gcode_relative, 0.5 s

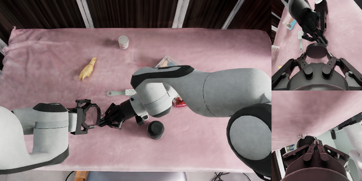R 420 115 59, -33 89 -31, -92 -23 32, 4. L 455 154 48, 26 -56 -79, -91 13 -40, 79. Camera 224 -40 862, 39 1 -92, -3 -100 -2

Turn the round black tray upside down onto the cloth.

T1 G91 G1 X0.4 Y-0.9 Z40.8 A11.9 B1.0 C0.3 S0.0
T2 G91 G1 X0.4 Y-0.4 Z48.4 A12.0 B1.0 C-0.1 S39.4
